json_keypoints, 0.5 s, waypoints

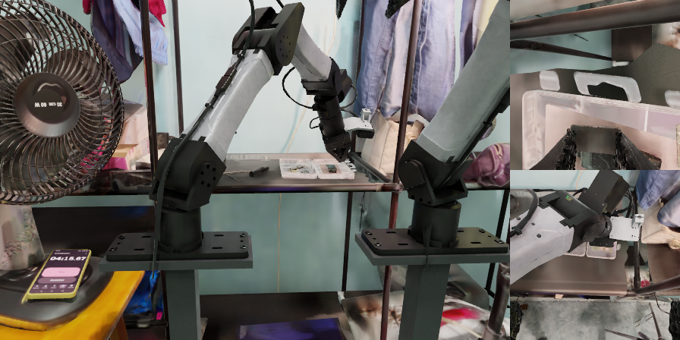R 222 -134 374, 69 2 -72, 2 -100 0, 94. L 456 -177 46, 38 -36 -86, -91 3 -41, 27. Camera -471 102 251, 97 -4 -25, -4 -100 0
{"right": {"points": [138.8, -136.0, 460.7, 220.3, -76.7, 374.2, 222.9, -190.7, 373.6]}, "left": {"points": [411.1, -134.2, 148.2, 435.1, -176.1, 35.9, 477.6, -177.6, 55.2]}}

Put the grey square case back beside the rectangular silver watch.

{"right": {"points": [138.8, -136.2, 460.7, 220.3, -76.9, 374.2, 222.9, -190.9, 373.6]}, "left": {"points": [411.1, -136.9, 128.5, 433.9, -175.5, 15.2, 473.3, -177.4, 31.8]}}
